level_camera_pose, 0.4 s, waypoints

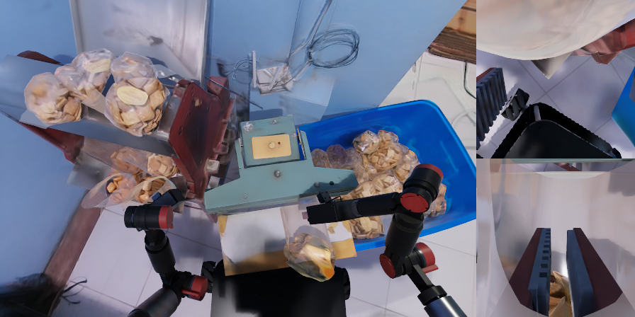R 171 795 132, -51 86 5, 84 50 20, 8. L -250 935 188, 5 96 28, 81 -20 56, 70. Camera 895, -3 94 35, 100 3 0
R543699283449586505584550520008 L438734297505596528581480556070

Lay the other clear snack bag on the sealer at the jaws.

R543700283448586505584550520003 L438734297504596528580480556070
